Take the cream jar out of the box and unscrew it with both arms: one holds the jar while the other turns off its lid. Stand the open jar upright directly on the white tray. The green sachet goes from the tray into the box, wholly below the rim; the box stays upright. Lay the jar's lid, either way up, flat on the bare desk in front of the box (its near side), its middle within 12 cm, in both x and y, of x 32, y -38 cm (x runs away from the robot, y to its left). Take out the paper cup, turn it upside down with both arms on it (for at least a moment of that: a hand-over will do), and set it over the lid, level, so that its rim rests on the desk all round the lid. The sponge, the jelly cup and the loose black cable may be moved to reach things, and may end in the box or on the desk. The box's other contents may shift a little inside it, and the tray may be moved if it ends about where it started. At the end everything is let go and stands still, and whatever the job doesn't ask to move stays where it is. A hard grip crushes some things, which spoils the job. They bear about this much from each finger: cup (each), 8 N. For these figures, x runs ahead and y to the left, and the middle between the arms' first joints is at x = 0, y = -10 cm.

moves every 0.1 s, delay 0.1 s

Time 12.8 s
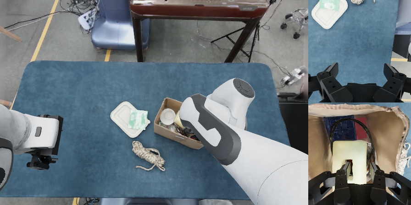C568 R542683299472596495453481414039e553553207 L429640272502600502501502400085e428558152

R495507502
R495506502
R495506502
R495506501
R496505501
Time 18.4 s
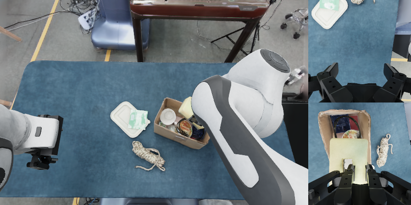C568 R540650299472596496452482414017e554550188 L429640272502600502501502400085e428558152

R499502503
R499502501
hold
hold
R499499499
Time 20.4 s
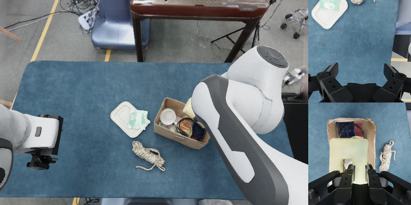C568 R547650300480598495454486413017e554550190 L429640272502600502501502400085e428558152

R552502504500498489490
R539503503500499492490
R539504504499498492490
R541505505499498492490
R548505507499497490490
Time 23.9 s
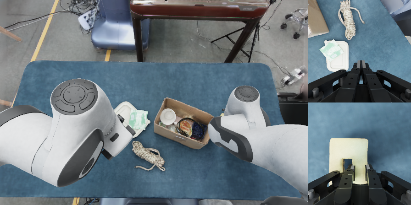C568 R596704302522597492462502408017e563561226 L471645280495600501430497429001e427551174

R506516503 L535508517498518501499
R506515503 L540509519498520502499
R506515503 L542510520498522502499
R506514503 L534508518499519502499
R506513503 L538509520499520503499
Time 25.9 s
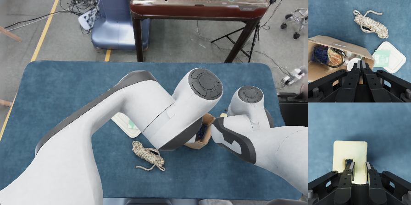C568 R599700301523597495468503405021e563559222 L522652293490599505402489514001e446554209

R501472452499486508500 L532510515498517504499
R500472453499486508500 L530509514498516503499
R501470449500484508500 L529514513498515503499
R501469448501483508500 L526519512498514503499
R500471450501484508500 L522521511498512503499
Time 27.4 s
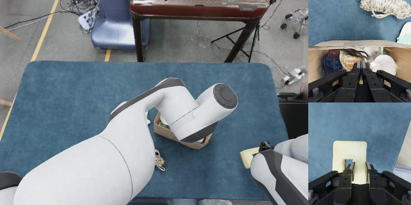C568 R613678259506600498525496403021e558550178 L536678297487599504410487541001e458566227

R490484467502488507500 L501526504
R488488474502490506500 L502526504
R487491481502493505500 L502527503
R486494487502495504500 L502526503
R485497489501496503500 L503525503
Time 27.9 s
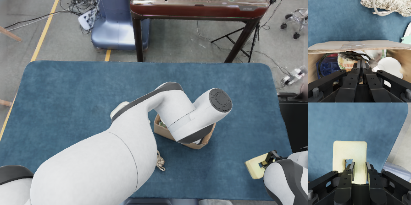C568 R614675253502600499532498405021e556551169 L536684297487599504410487542001e460568229

R486498490501497503500 L502519503
R486498490501497503500 L502519503
R487496492502498503500 L502521503
R491495495502499502500 L502524503
R495494499 L502523502
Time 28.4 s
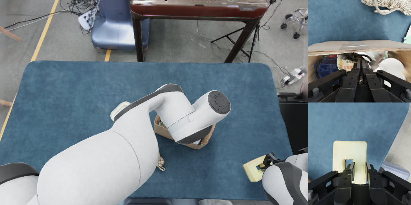C568 R611675250500600498535498406021e555552166 L536686297487599504410486542001e460569230

R497496501 L502526502
R499498502 L502529502
R500501502 L502532502
R501502502 L502531501
R502502501 L502531501
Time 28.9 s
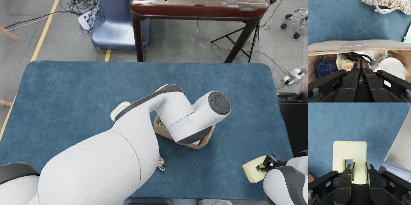C568 R610674250499600501535501406021e554553163 L536687297487599505410486542001e460569230

R502502501 L502531501
R502502501 L502531501
R502502501 L502531501
R502502501 L502531501
R502502501 L502530501
R502502501 L502530501
R502502501 L502530501
R502501502 L502530501
R502500502 L502530501
R502500502 L502530501
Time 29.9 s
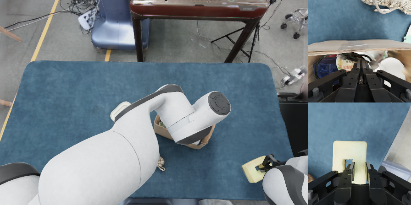C568 R610674250499600500535500406021e554552164 L536687298487599505410486542001e460569230

R502500501 L502530501
L502530501
L502530501
L502530501
L502523501
L502515501
L502507501
L502500501
L503496499
L503492497
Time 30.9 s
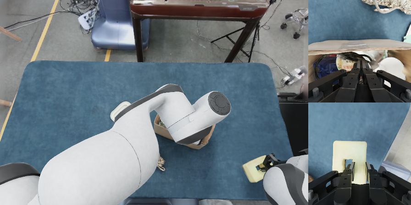C568 R610674250499600499535500406021e554552165 L536686298487599505410486542001e460569230

L503496495
L504500494
L503506494
L502511495
L501516496
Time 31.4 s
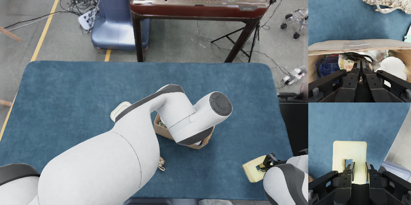C568 R610674250500600500535500406021e554552165 L537686297487599506410486542001e461569230

L501520497
L502518499
L502520500
L502523500
L502525500
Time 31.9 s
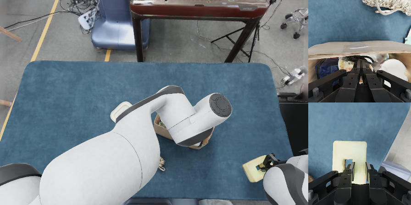C568 R610674251500600500535500406021e554552165 L537687296487599505410486542001e461569230

L502528500
L502530501
L502526502
L503518503
L503511503
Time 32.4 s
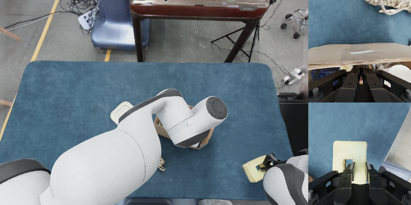C568 R610674250500600500535500406021e554552165 L537694295487599503410487542001e462571232

L503507504
L503505504
L503505504
L503505504
L502505503
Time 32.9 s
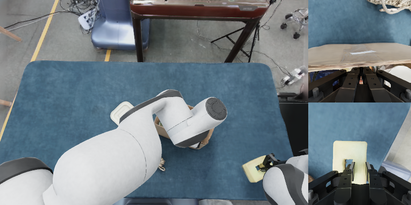C568 R610674250500600500535500406021e554552165 L537694296487599505410486541001e462571232

L502505502
L501504501
L501502501
hold
hold
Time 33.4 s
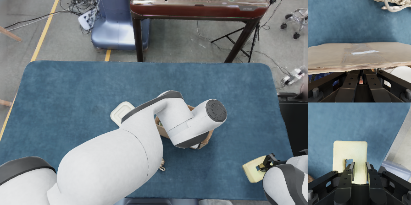C568 R610674250499600500535500406021e554552165 L537696296487599505410486541001e463572232

hold
hold
hold
hold
hold
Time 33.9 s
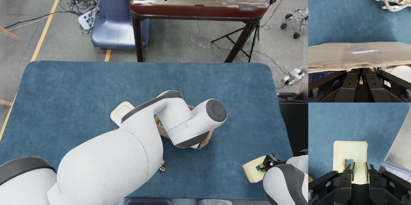C568 R610674250499600500535500406021e554552165 L537696296487599506410486541001e463572232

hold
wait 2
L499487501
L498474502
L497463503500499500499
L494454502
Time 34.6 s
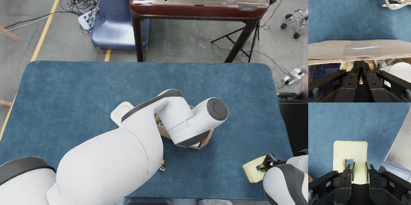C568 R610674250499600500535500406021e554552165 L538693298488599507410486540001e462571232

L492456499501498499527
L491461496502496498527
L489470495504492496526
L486478494506489495513
L483482494509486494500
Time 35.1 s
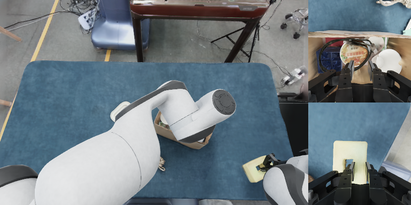C568 R610674250500600500535500406021e554552164 L539681302489599512407486534027e460567228

L481482497513485493500
L479481498515484493500
L478479498516484492500
L479479496515485493500
L480480495514485493500
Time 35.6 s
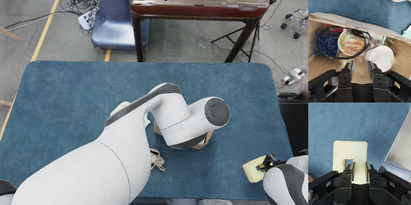C568 R610674250499600500535500406021e554552164 L536676305495596528401491512028e457563223

L482482494511488494500
L483484494509490495500
L485488493506494497500
L487492492503496498500
L489494491
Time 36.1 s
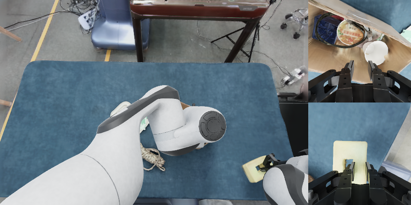C568 R610674250499600500535500406021e554552164 L534672306496593537400496500028e455560219

L490495491
L490495491
L490495491
L490495492
L492496493
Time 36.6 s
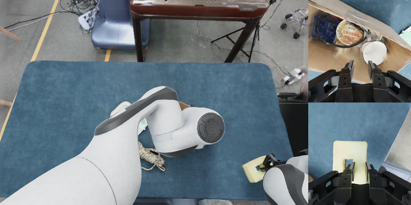C568 R610674250499600500535500406021e554552164 L533672305496593537400497499028e454559217

L495498496
L499500498
L501501500
L503502502
L503502502
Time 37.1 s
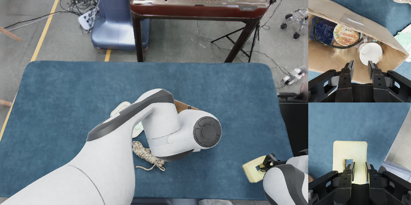C568 R610674250499600500535500406021e554552164 L531671304497592538400497499028e452558215

L503502502
L503502502
L503502502
L503502502
L503502502
L503502502
L503502503
L503502503
L503502503
L502502502
L501501501
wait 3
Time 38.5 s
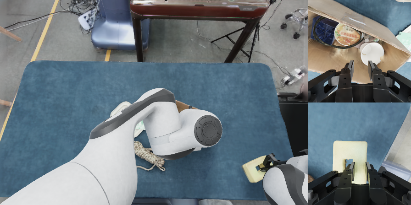C568 R610674250499600500535500406021e554552165 L532671304497593538400497499028e453559217

hold
R505509510501500497500 L498510504
R510519520501500495500 L497520508499501499500
R515528530501500492500 L496529512
R519538534500501491500 L496535515499501498500
R517537529498501493500 L497529514
R519540530497501493500 L498524513
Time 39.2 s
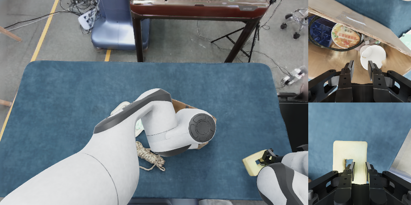C568 R613679258507600506536503407021e557551172 L531680307498593535400499499028e455561220

R521540534497501492500 L499519513
R519533531497501492500 L500512511
R520535535497501492500 L500512510501501500500
R521536538497501492500 L499513511
R518531533498501494500 L499511510
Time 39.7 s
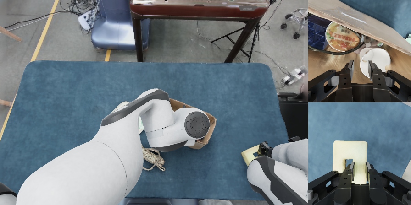C568 R619687266515599506536500407021e563551190 L531686309498594535400499499028e457564225

R518532535498501495500 L499514511
R519532537498501495500 L499517511
R521531541499501495500 L499519512
R521530545499501495500 L499520512
R521530546499501496500 L500515510
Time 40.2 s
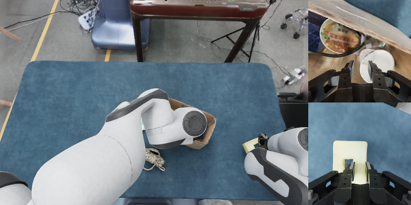C568 R625693276521598506535498406021e567554205 L530692312498594535400498499028e459567228

R521530547499501496500 L501508508
R518530541499501497500 L501502506
R515530536499501498500 L501499505
R509530526 L500498504
R505530519 L500498503
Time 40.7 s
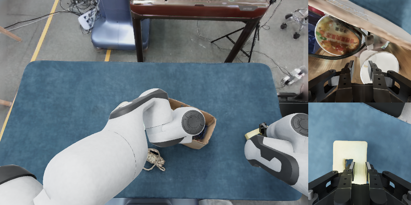C568 R632697287525597506536496407021e570558217 L530694313498594535400498499028e460569230

R501529514 L499499503
R499529511 L499499502
R498525510 L499500501
R498522509
R498519509500502501510
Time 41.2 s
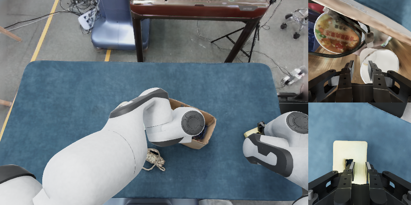C568 R633701289526597505536495407021e572560221 L530694314498593536400498500028e460569230

R498517509500502500510
R498516509500502500510
R498517509
R499516507
R500514505
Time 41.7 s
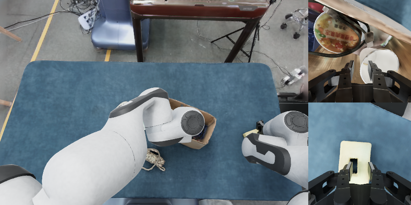C568 R632703290526596505535496406031e572561223 L530694314499593536400499500028e460569230

R500510502
R500505501
hold
hold
hold
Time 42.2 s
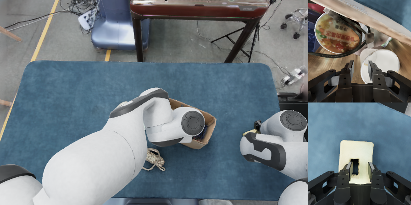C568 R633706291526596504534495406031e572563225 L530694314499593536400499500028e460569230

hold
R497491499
R495482499
R492472498
R489463496
R487456493
R486453490
R486456488
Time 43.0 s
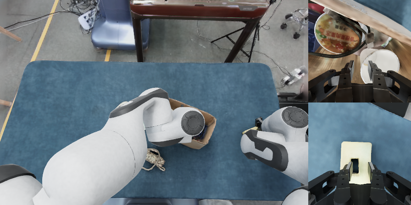C568 R632699294527596505535496406031e571561222 L530694314499593536400499500028e460569230

R486461485
R487471484
R488476483
R489479483
R489480484
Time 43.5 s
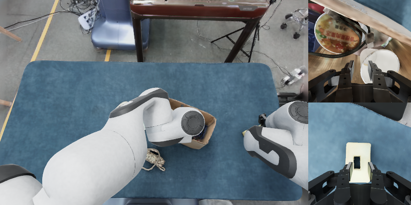C568 R630691294527596506534496406031e568557216 L530694314499593536400499500028e460569230

R489479484
R489478485
R489478485
R490480484
R491483484
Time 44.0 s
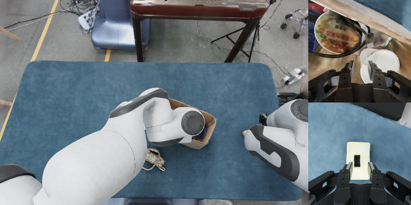C568 R629688294527596506534496406031e567556213 L530694314499593536400499500028e460569230

R491486484
R492488484
R492488485
R493488488
R496488492
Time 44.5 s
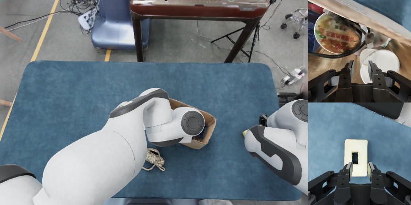C568 R627687291525597504533495406031e566555210 L530694313499593536400499500028e460569230

R498489497
R501493499
R502498501
R503501502
R503503502
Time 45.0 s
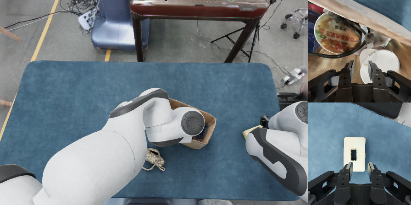C568 R626683289525597505534496406031e565553206 L530694313499593536400499500028e460569230

R503504502
R503504502
R503504502
R503504502
R503504502
R503503502
R503502502
R503501503
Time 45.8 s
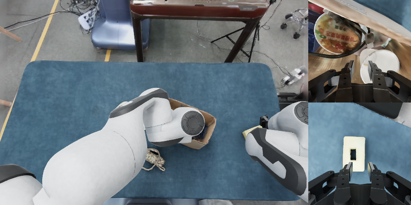C568 R626684289525597504534495406031e565553206 L530694313499593536400499500028e460569230

R503500503
R503499503
R502499502
hold
hold
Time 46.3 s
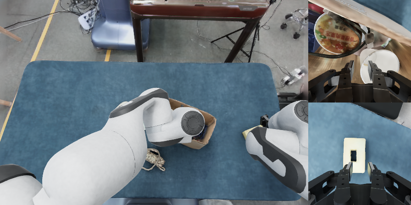C568 R627684290526597504534495406031e566554207 L530694313499593536400499500028e460569230

hold
hold
L499499500500500500488
L499499500500500500488
L499499500500500500489
hold
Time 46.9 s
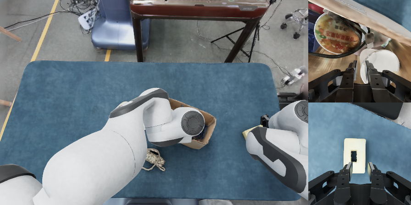C568 R627684290526596505534495406031e566554207 L530694313499593536400499500016e460569230

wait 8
L500499500500500500491
L500499500500500500491
L500499500500500500491
hold
hold
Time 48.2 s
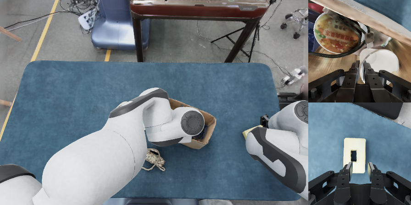C568 R627684290526597505534495406031e566554207 L530694314499593536400499500007e460569230

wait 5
L502501500500499503500
L504501500499498507500
L504500500499496510500
L506498502500496512500
L507495503500495511500
L508494504500495510500
L508493504498495508500
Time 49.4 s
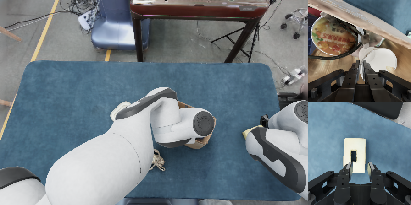C568 R627684290526597505534495406031e566554207 L529692312486592535401486498007e462569229

L508492504496495507500
L509489503491496507500
L510485502487498507500
L511485503486499507500
L512487505486500505500
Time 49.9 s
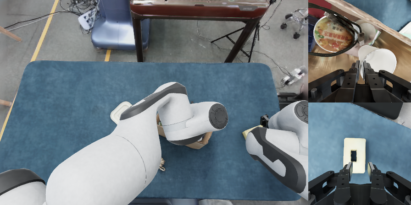C568 R627684290526597505534495406031e566554207 L529686311476593529403477495007e463569228

L512484505489500503500
L512480505491500502500
L511470503493500500500
L511460501493501499500
L510450499492502498500
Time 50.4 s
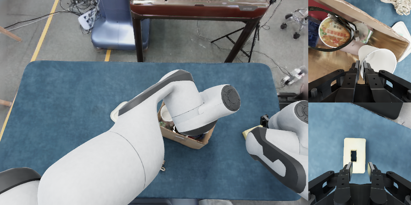C568 R627684290526597505534495406031e566554207 L530674312472594519404472497007e462568227

L508442497491502498500
L507439496491502498500
L507440496491502498500
L507450496492502498500
L508459497493502497500
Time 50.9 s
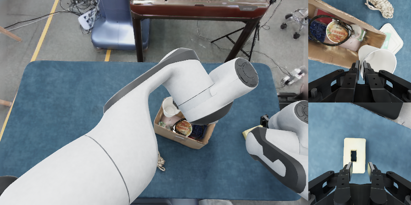C568 R627684290526597505534495406031e566554207 L530651311474596513404473501007e459565225

L508477498494502498500
L507490499495501498500
L507499499496501499500
L507503498496501499500
L507503498496501499500
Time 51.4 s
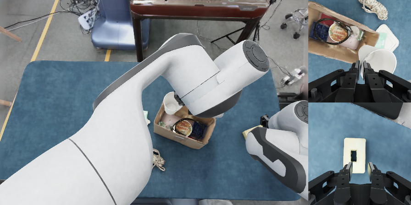C568 R627684290526597505534495406031e566554207 L530645311475596512403474502007e458564224

L507503498496501499500
L506503500497500499500
L506503502
L505503504
L504503503
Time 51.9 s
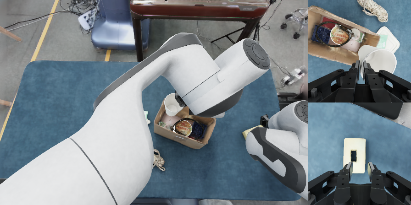C568 R627684290526597505534495406031e566554207 L531645310476597509403475504007e459565224

L502502502
hold
hold
L499498499
L499498499
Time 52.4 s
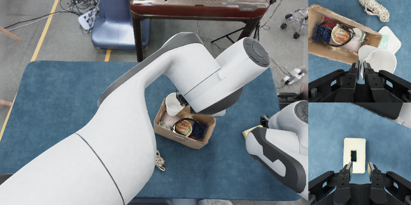C568 R627684290526596505534495406031e566554207 L533646310476597508403476504007e459566226

L499499499
L499499499
L499499499
hold
L499499499
hold
L499499499
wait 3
R487496501497495500490 L487499504500494500500
R475491503495489499490 L476500510500488500500
R462485504492483498491 L464500515500482500500
R452481505490480497500 L457500519501478500500
R458482503491482497500 L463500516501480500500
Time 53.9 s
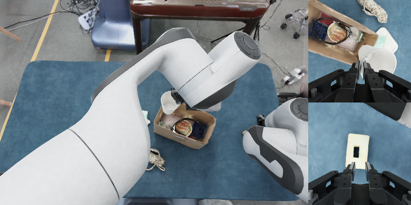C568 R620681292526597503545491411021e564553205 L525646314475597505403475492007e458566227

R459481502491482496500 L464500514501479500500
R461482501490481496500 L464500513502478500500
R468485500491483496500 L470500510502481500500
R464484502490482496500 L467500512502480500500
R462483503490481495500 L464501513501479500500
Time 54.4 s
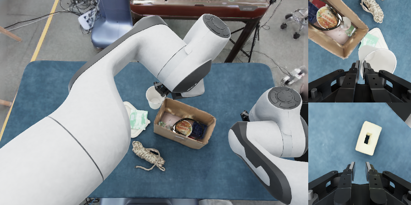C568 R605675294527596499562482424021e560551199 L512646321474597499408475471007e455566229

R468485502491483495500 L468501511501481500500
R466483505491482495500 L465501513501480500500
R464481506490481494500 L464501514501478500500
R470483506491483495500 L470501512501480501500
R467481507491482494500 L468502514501479501500
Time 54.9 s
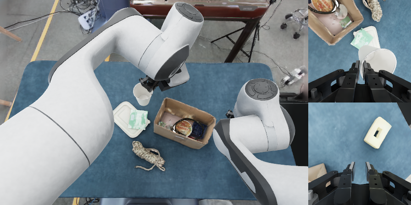C568 R591670295530595496576473441021e557550196 L499647327475597493417475450007e452566231

R465481508491481494500 L467504517501478501500
R470483507492483495500 L472504515502481500500
R467482508491482495500 L470508519501480500500
R465480508491481495500 L468511521501478500500
R469482507492484495500 L473512519501481500500
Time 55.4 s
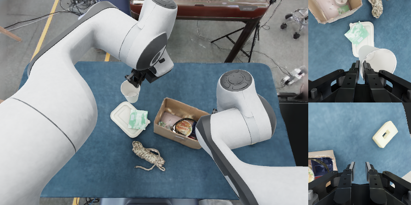C568 R578665297534594494586466462021e555550195 L487647331477597489430476433007e449566233

R465481508491483495500 L470516521501480501500
R462481508491482495500 L469519523501478501500
R467483507491484496500 L475518522501480501500
R467484508492485496500 L472520524501480501500
R468486508492485496500 L470522526501479501500
